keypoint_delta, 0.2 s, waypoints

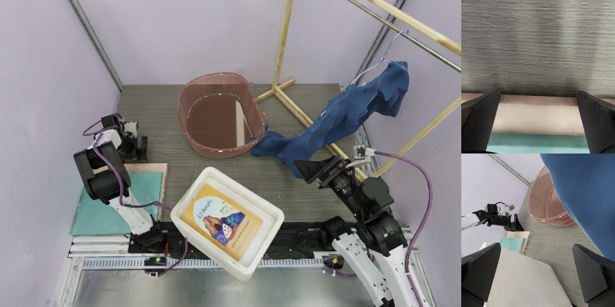R 205 653 336, -50 5 87, 62 72 31, 89. L -426 935 504, -1 95 32, 100 1 1, 88. Camera 956, -2 87 49, 100 2 0

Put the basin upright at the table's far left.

R500500500500500500500500500 L500502479510500494501504494
